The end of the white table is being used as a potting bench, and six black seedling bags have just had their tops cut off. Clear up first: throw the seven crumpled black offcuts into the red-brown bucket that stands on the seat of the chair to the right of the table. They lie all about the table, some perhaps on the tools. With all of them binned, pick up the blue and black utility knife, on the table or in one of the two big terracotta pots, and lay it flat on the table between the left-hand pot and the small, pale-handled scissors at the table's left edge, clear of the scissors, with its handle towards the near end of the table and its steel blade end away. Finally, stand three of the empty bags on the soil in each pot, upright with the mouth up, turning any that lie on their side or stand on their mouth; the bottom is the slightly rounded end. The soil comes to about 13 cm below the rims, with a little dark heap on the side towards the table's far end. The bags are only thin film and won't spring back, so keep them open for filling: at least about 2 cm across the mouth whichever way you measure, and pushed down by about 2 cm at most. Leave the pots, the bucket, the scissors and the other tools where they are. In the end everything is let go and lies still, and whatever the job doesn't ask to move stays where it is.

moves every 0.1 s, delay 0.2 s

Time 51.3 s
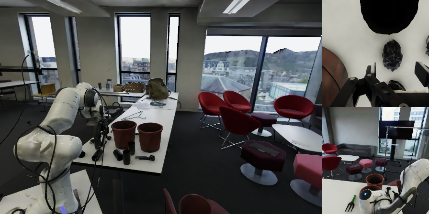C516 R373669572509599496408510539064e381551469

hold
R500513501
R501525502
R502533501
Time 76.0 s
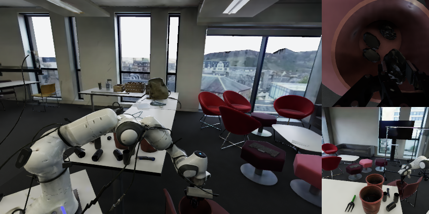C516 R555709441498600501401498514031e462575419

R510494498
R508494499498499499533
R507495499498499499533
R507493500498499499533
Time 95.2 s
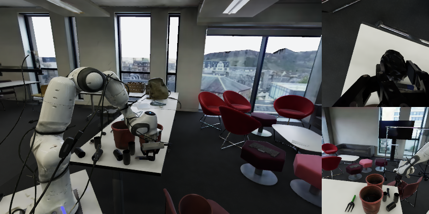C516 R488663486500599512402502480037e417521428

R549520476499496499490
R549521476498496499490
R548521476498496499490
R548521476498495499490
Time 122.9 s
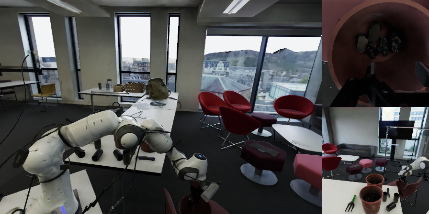C516 R555711438499600498431498427064e462576417

R512494506
R510495504
R507496503
R503498501
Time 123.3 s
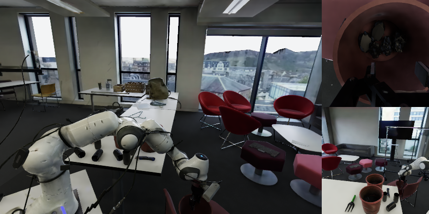C516 R558711440499600500433499426064e463578417

hold
hold
hold
hold
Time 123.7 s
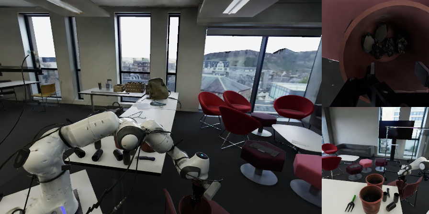C516 R559710440500600499434499425064e462577418

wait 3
R493479505500501501500
R487458509
R473446519502503502500
R457440527503504503500
R447448530503505504500
R443457529503505504500
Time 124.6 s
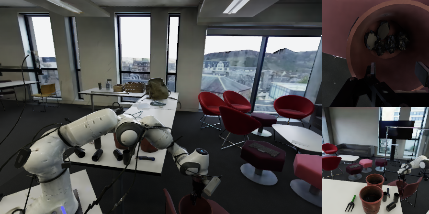C516 R557701444500600501433501426064e460570419

R444465526503505504500
R447469524503505503500
R450471524503505502500
R452472525503505501500
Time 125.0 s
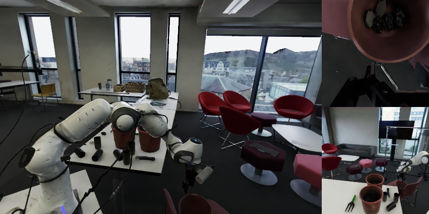C516 R544690454495600503431499427064e455556421

R453472526503505500500
R453472526503505500500
R454471526503505500500
R454471525503505500500
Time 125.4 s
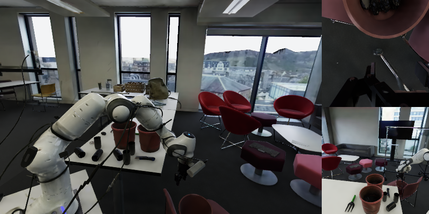C516 R533684462493600506429500429064e450547422

R454471525503504500500
R454472525503504500500
R455472525503505500500
R455472525503505500500
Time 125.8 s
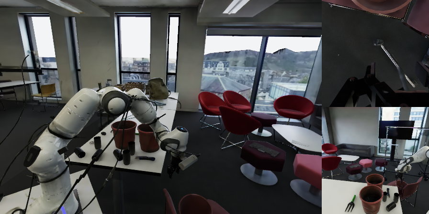C516 R522678470491599509428500431064e444539423

R455473524503505500500
R455473524503505499500
R456473524503505499500
R456473524503505499500
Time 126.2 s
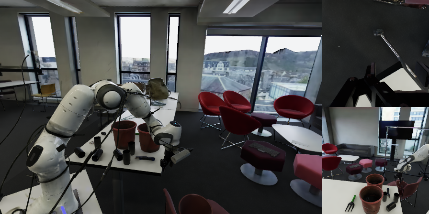C516 R511672478490599513426501433064e437533424

R456473524503505499500
R456473523503505499500
R456474522503505499500
R457474522503505499500
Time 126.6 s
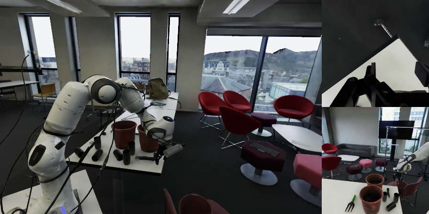C516 R498665488489598517423502436064e430527424

R457474522502505499500
R458475522502505499500
R458475522502505499500
R458475522503505499500
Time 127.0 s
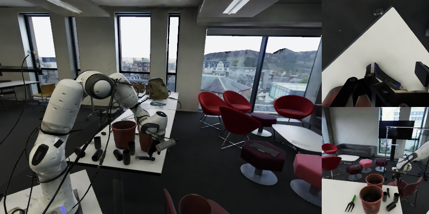C516 R489659495488597520422503438064e424523424

R458475522503505498500
R458476521502505498507
R458476521502505498507
R459476521502505498506
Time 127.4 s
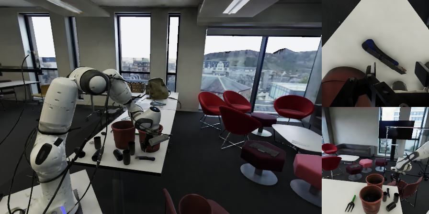C516 R478653504487596523420504440066e418519423

R459476521503505498500
R460477520503505498500
R460478520503506498500
R461478519502506498500
